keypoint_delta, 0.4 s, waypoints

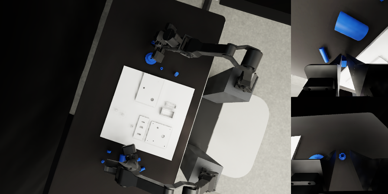R 41 1152 326, -67 67 32, 43 -1 90, 36. L -53 1162 -271, 11 99 2, -25 1 97, 9. Camera 1196, 0 100 4, 100 0 0

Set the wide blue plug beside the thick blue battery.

R500500500502500504498500496 L500509500501499494497499508
